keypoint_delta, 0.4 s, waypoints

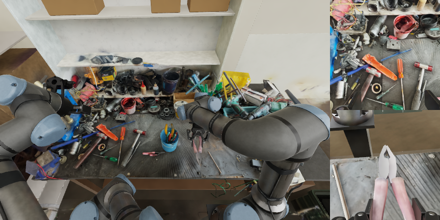R 179 834 417, -7 74 -67, -100 0 10, 57. L -395 502 416, -1 88 47, 100 0 1, 87. Camera 923, -2 76 65, 100 2 0

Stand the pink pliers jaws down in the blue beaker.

R499497500460499503541499495
